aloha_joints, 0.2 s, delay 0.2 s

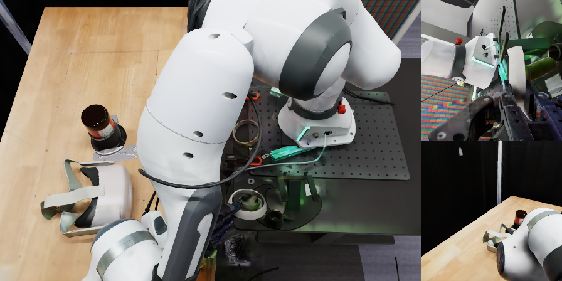R joints 43 38 8 -99 7 69 79, 192 318 151, -71 -61 -34, 0 49 -87, 17. Camera 232 507 860, 4 -45 -89, -100 -7 0
[0.759, 0.672, 0.147, -1.720, 0.123, 1.202, 1.375, 0.20]

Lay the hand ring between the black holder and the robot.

[0.733, 0.563, 0.107, -1.846, 0.140, 1.322, 1.382, 0.00]
